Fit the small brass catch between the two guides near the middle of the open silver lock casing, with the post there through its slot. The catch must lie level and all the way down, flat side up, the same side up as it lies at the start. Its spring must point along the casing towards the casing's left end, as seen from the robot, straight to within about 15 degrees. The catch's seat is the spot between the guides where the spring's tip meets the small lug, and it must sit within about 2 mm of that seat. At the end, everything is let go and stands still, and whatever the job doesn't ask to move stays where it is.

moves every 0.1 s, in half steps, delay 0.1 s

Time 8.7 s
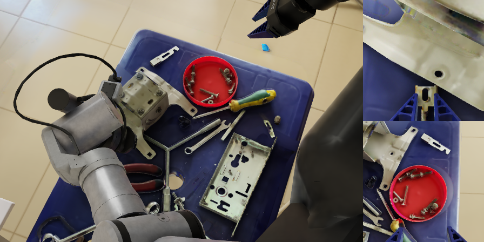C564 R527696400443581514528503596041e629644392 L458748363508592538598500481017e483657285

L500500500500500500491
L503480492
L507460485
L526456481502504502490
L550460481502508500490
L552472481500508498490
L553480485500508500490
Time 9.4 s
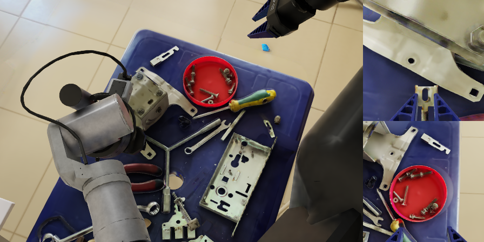C564 R527696400443581514528503596041e629644392 L467738359510592538597499477017e484661275

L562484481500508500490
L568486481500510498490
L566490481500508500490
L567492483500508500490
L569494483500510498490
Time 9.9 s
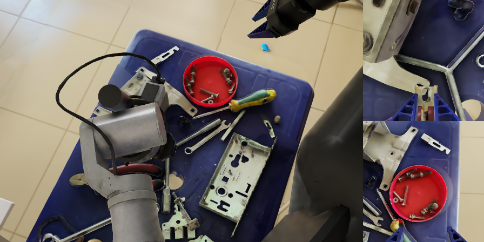C564 R527696400443581514528503596041e629644392 L483736355513592537595499470017e488664268

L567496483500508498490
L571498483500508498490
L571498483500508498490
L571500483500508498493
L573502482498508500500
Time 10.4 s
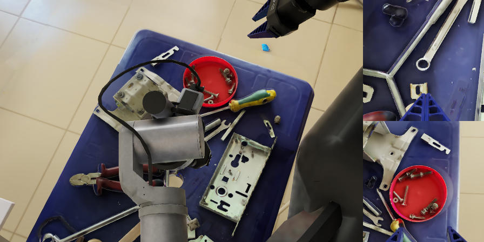C564 R527696400443581514528503596041e629644392 L500735350516592536593498464002e493667264

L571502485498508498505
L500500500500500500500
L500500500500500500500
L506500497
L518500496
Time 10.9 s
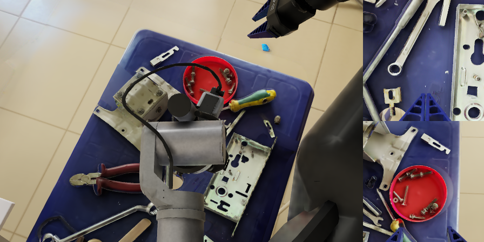C564 R527696400443581514528503596041e629644392 L507736349518592535592497461003e496668263

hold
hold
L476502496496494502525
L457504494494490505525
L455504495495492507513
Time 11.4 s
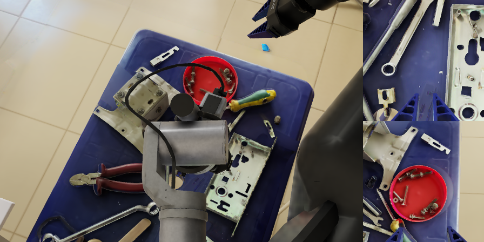C564 R527696400443581514528503596041e629644392 L503736348515593533593498464027e496668263

L465506494494494505500
L469506495496494502500
L473506495496494502500
L479504496496494502500
L486502499
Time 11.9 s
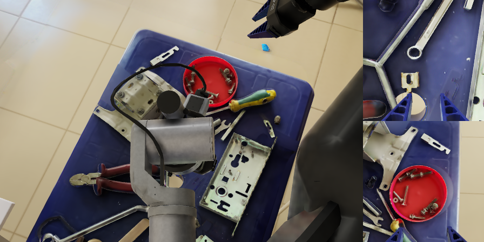C564 R527696400443581514528503596041e629644392 L497737347511595531595499468028e494667264

L488502499
L486504499498498502500
L484506498
L486506497498496502500
L490504499
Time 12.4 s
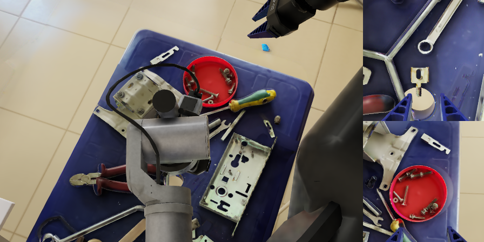C564 R527696400443581514528503596041e629644392 L494738347509595530595500470028e493667265

L494500501e490496499
Le490496499
hold
hold
hold
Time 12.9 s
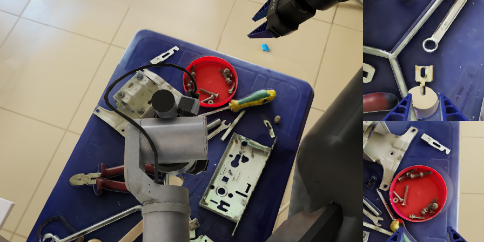C564 R527696400443581514528503596041e629644392 L493738347509595529596500471028e492666265

L498516504
L499530508
L500524504
L500518504498498500500
L501518506
L503518506
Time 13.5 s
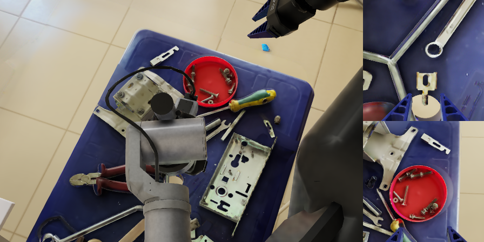C564 R527696400443581514528503596041e629644392 L493744349509595529596500472028e493667267

L500516504
L500514504
L502514504
L502508502e488494505
L502508502e486494505
